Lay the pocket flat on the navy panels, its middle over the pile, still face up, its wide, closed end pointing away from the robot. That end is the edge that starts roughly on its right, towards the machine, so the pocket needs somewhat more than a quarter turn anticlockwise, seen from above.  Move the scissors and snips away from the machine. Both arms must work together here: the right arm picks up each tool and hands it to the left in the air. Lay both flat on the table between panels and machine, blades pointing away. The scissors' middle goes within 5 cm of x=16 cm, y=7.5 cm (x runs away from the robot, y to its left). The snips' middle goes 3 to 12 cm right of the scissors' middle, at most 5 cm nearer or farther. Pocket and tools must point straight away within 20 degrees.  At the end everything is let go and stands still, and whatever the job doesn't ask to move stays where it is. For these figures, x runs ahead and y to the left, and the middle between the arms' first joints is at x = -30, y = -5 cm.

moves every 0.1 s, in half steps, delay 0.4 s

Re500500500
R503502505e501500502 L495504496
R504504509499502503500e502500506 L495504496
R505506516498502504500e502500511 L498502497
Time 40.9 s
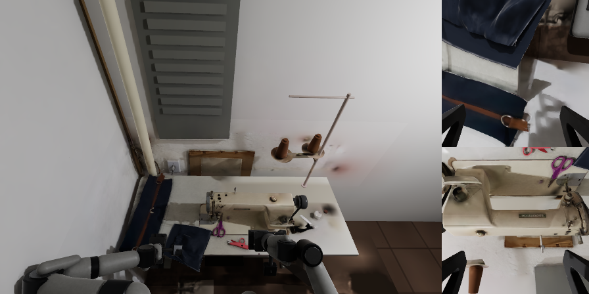C544 R552714350498581559400500498089e595713266 L444769353498595530502530405089e392675295

R506504520499504506500e504500514
R506504524497504507500e504500517
R507506529498506508500e505498518
R507506533498506508500e504498521
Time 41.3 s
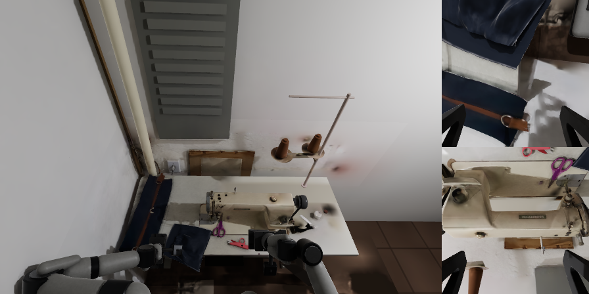C544 R553715351498582558400499498089e595713267 L444769353498595530502530405089e392675295

R508506538497506509500e506498524
R507506541497506509500e506496527
R507506543498506511500e506496527
R507510543496506512500e506496527
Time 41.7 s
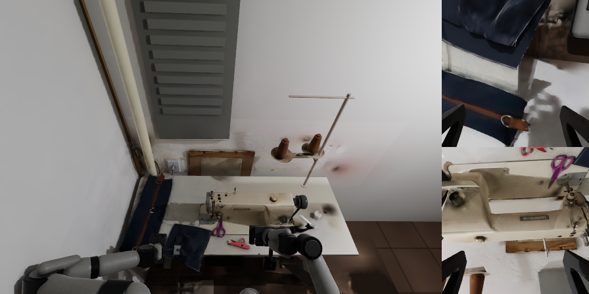C544 R554717356496583555400495500089e596713270 L444769353498595530502530405089e392675295

R505512544495508510500e505494530
R502512547497508509500e505492530
R499514546497506509500e504492531
R498516544497504509500e505490533
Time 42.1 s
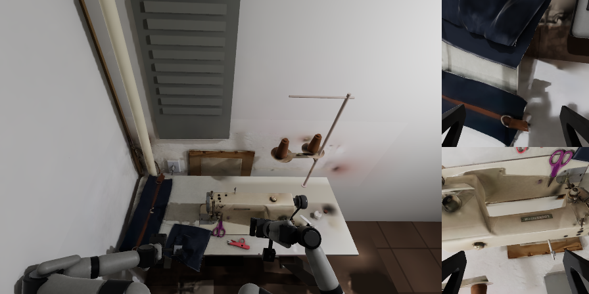C544 R555721363492585552401488504089e598712275 L444769353498595530502530405089e392675295

R495516544495504508500e503488534
R491516544495506508500e503486534
R489518541495506508500e502484532
R487518539496504505500e500484533
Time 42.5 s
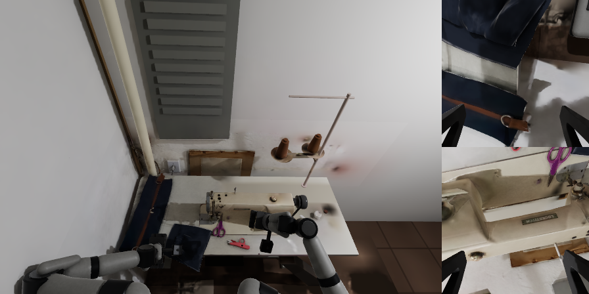C544 R554726372488587547402483508089e599710281 L444769353498595530502530405089e392675295

R485522536495502503500e500482533
R481520534497502502500e499478532
R479520530497502502500e497476528
R478524524496500501500e498476525
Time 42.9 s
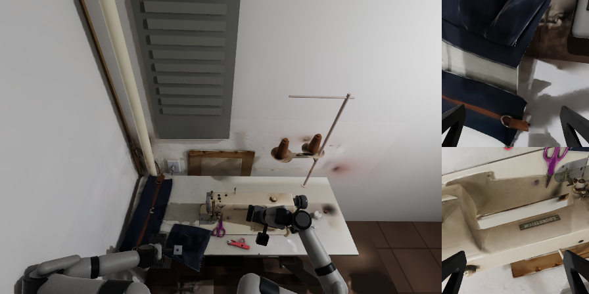C544 R552732379486589542403479512089e599707288 L444769353498595530502530405089e392675295

R477524520497500499500e496476524
R478522517499498498500e495474522
R478526510498498497500e494474520
R480528506498498497500e495474518
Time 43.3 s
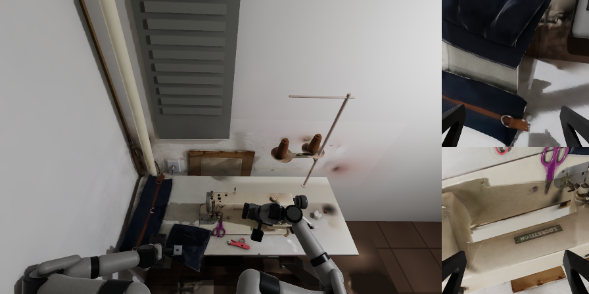C544 R548740384485592537403479514089e599703294 L444769353498595530502530405089e392675295

R478526503499496496500e494472516
R480526499498496494500e493472514
R481524493498496494500e493472512
R484522494501494494500e494472509
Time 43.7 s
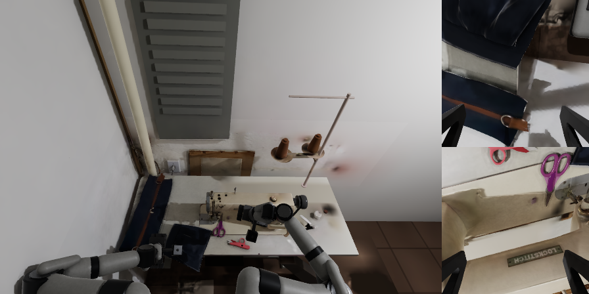C544 R544747385486594532403481513089e598698298 L444769353498595530502530405089e392675295

R485524488501494494500e493474507
R488524486500494493500e493474504
R492522484502494492500e493476504
R492520484502494492500e494476502
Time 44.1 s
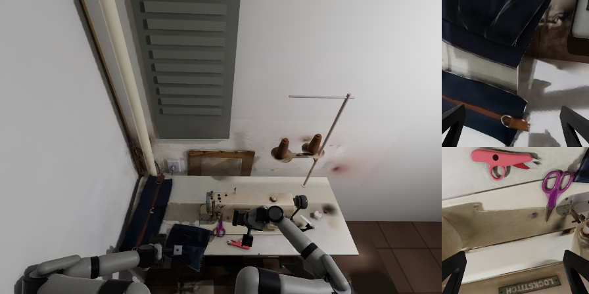C544 R540755382489595528402486511089e597693300 L444769353498595530502530405089e392675295

R494520480501494494500e493476500
R494518480501494494500e493478500
R500516486503494493500e494480499
R502514484503494493500e494482499
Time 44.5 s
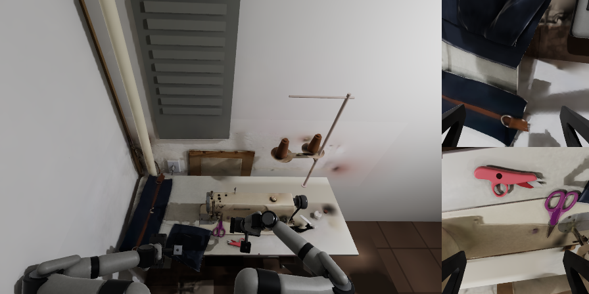C544 R538762377493596526401492506089e595688301 L444769353498595530502530405089e392675295

R500512486501494494500e494486499
R498510487502496496500e494488499
R499510491502496496500e496490498
R499508491e497492499
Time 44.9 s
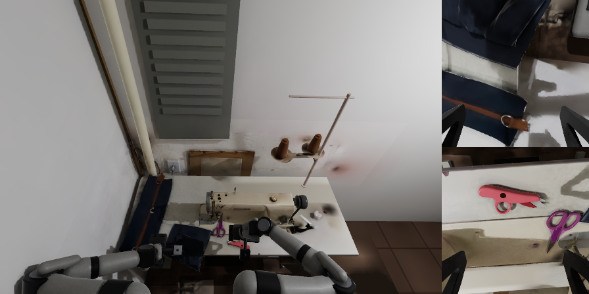C544 R538767371497597525400496502089e594684300 L444769353498595530502530405089e392675295

R499502496e497494499
R500500500e498496501
Re498498501
hold
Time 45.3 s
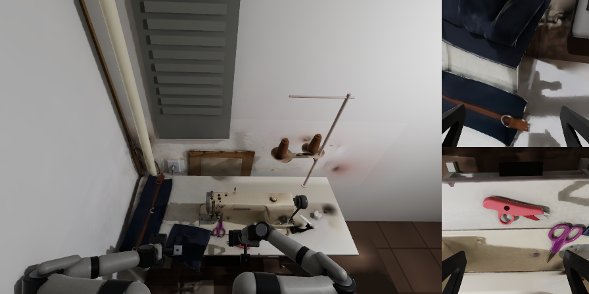C544 R538770367499597525400499499089e594682300 L444769353498595530502530405089e392675295

hold
hold
hold
hold
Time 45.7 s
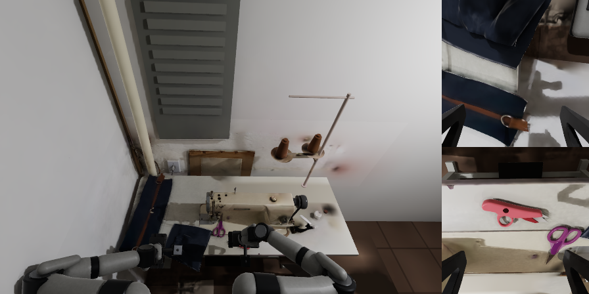C544 R538770366499597525400499498089e593681300 L444769353498595530502530405089e392675295

L499504506498512501500
L499506510498522501500
L495510525498544504493
L497512535497564507493
L489514541497574509489e513476508
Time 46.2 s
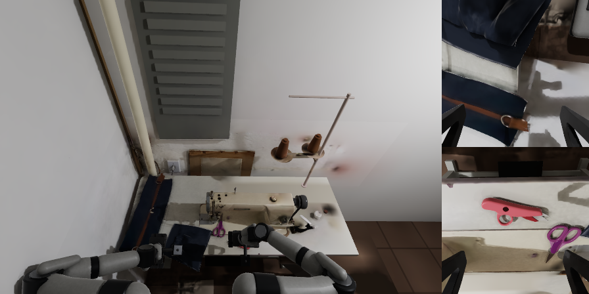C544 R538770367499597525400499498089e593681300 L444770353498596529501529404089e392675295

L494514542495576508493e514486522
L501514545495578508489
L507514543495580508493
L506518542494580509489
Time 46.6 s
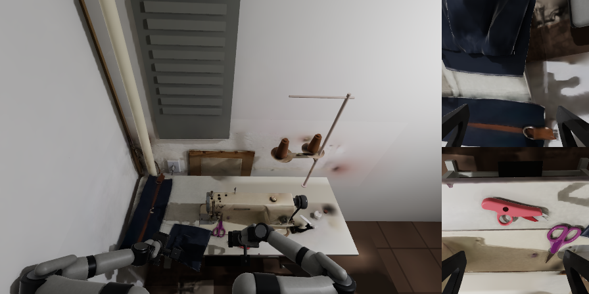C544 R538770367499597525400499498089e593681300 L444773357506596526467527409080e393672294

L506520539493580507493
L511522538494580506489
L513526535493580504493
L514528536493576504489
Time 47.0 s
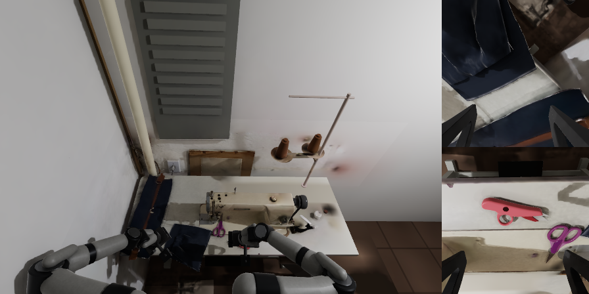C544 R538770367499597526400499498089e593681300 L442776365513598517423520440066e396672300

L515530538493572504493
L517544534492554503495
L520556530494538502500
L517554515496520501500
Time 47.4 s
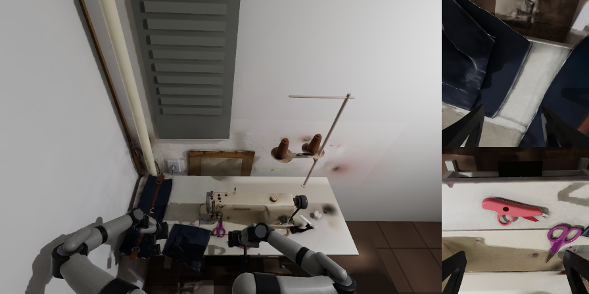C544 R538770367499597526400499498089e593681300 L441779374513599506401514490052e402678313

L515542509496508498500
L510518505
L508506502
L511502498
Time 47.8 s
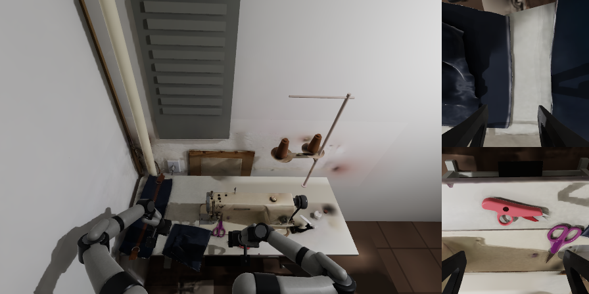C544 R538770367499597526400499498089e593681300 L441787381510599499403510523046e410687325

L511502498
L509502499
L509502499
L506500498
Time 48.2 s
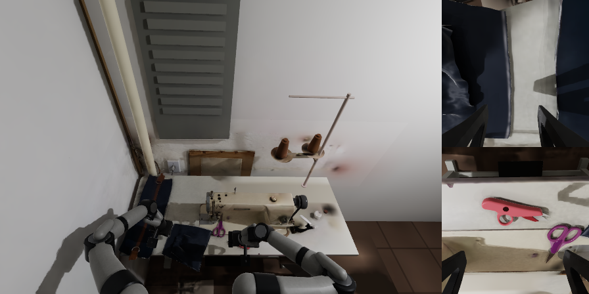C544 R538770367499597526400499498089e593681300 L442791382511599498404511524046e412691327

hold
hold
hold
L503504501
L507508500
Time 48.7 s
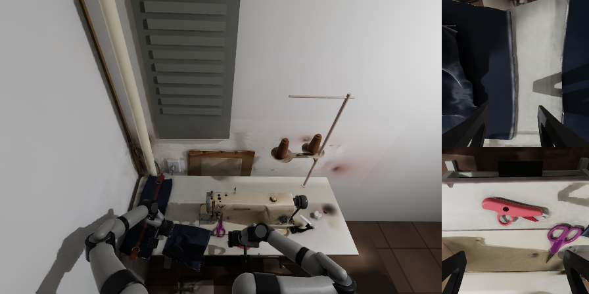C544 R538770367499597526400499498089e593681300 L443791382511599497404512525046e413691327

L507512500
L508512502500502500500
L506512501
L508512502
L510512501
L508512502
L507510503503502501500
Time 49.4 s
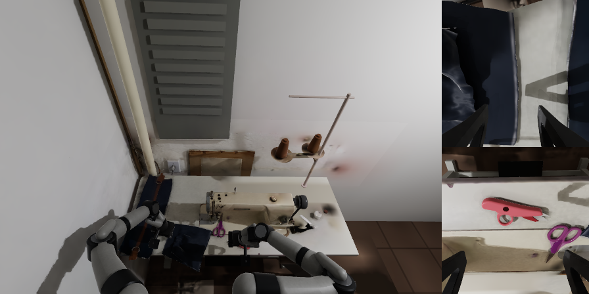C544 R538770367499597526400499498089e593681300 L444793382511599496404512526046e414692328

L503512505
L502514503
L503514501
L501510502
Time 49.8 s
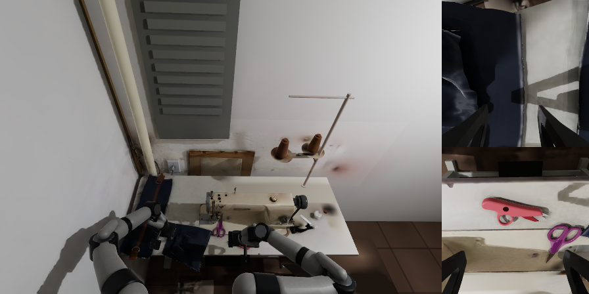C544 R538770367499597526400499498089e593681300 L445795381512599496404512526046e414694328

L501510504
L502512503
L504510502
L503514501
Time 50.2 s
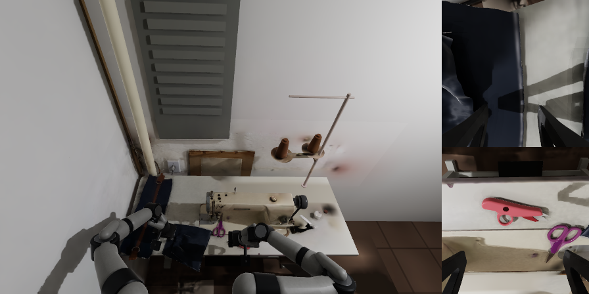C544 R538770367499597526400499498089e593681300 L445797381511599496404512527046e415695329

L500500500
L500500500
hold
hold
